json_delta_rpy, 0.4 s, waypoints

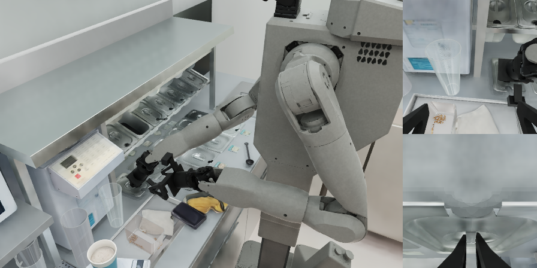R 658 90 23, 52 -6 -85, 12 99 0, 10. L 439 234 236, 92 -4 -39, -4 -100 1, 89. Camera -34 1020 1061, 30 -77 -56, -93 -36 0

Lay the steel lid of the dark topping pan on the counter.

{"right": {"position": {"x": -2.3, "y": 1.7, "z": -6.2}, "rotation": {"roll": -0.2, "pitch": 0.6, "yaw": 0.5}, "grip": 0.28}}
